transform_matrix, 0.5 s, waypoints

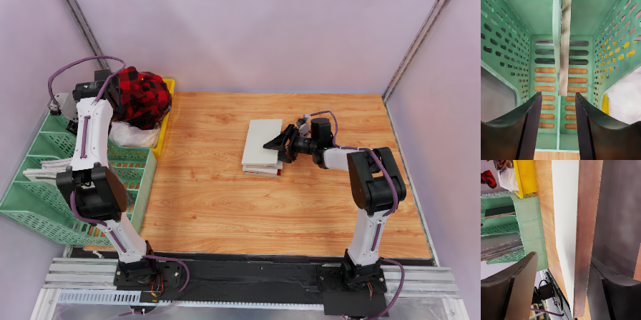R 410 -68 91, 40 84 -38, -8 -38 -92, 48. L 329 478 240, -1 77 -64, 100 -1 -2, 31. Camera -168 13 939, 53 2 -85, 3 -100 -1
right matrix: 0.913 -0.082 0.401 0.410 -0.400 -0.377 0.835 -0.068 0.083 -0.923 -0.377 0.091; gripper: 0.048
left matrix: 0.018 1.000 -0.006 0.329 0.641 -0.007 0.768 0.478 0.767 -0.018 -0.641 0.240; gripper: 0.031

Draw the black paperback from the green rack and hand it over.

right matrix: 0.911 -0.079 0.405 0.404 -0.403 -0.382 0.832 -0.116 0.089 -0.921 -0.380 0.099
left matrix: 0.029 1.000 0.000 0.335 0.582 -0.017 0.813 0.488 0.813 -0.024 -0.582 0.214
